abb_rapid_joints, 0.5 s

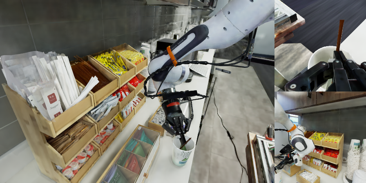R joints 17 26 -19 -117 41 90 20, 402 146 124, -60 59 -54, 70 71 -1, 5. Camera 362 608 571, 42 -77 -48, -87 -49 3
MoveAbsJ [17.3,25.6,-19.4,-117.2,40.7,90.4,20.3], vmax, fine, tool0;
g_MoveTo 4.7;

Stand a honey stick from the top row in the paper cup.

MoveAbsJ [16.9,25.7,-19.0,-117.5,40.7,90.7,20.0], vmax, fine, tool0;
g_MoveTo 2.3;
